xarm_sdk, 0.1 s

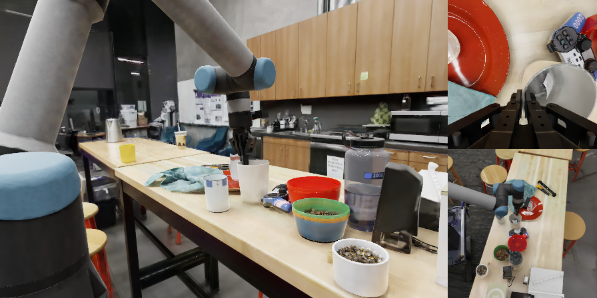R 600 77 118, -4 -9 -99, -37 -92 10, 4. Camera -105 -403 291, 77 61 -15, 62 -79 -5
arm.set_servo_cartesian([600.3, 77.4, 117.6, 174.1, 0.2, -22.1])
arm.set_gripper_position(40)

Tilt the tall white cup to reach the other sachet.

arm.set_servo_cartesian([599.3, 75.4, 118.0, 175.6, 0.0, -22.1])
arm.set_gripper_position(33)
